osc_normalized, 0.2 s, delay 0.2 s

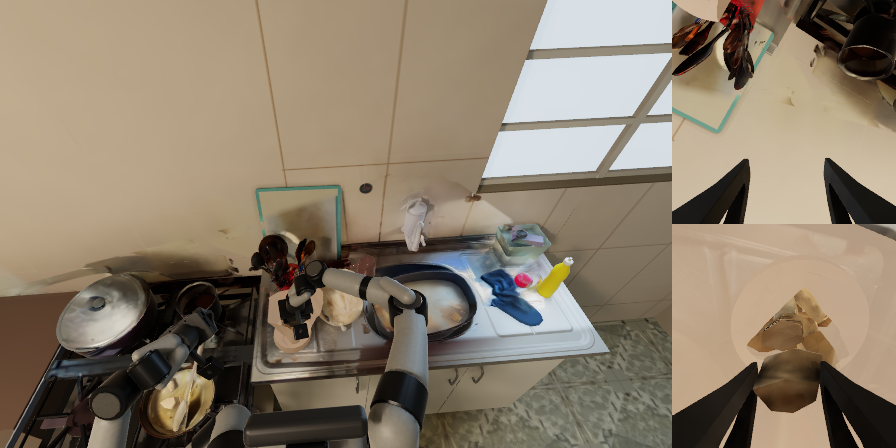R 405 63 245, -2 9 -100, -18 98 9, 38. L 284 262 508, 78 -2 -63, -31 86 -41, 47. Camera -129 -46 1221, 70 -4 -71, -8 -100 -2

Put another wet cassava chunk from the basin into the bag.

[0.005, 0.009, -0.030, 0.000, 0.000, 0.000, 1.00, 0.000, 0.000, 0.000, 0.000, 0.000, 0.000, -0.07]
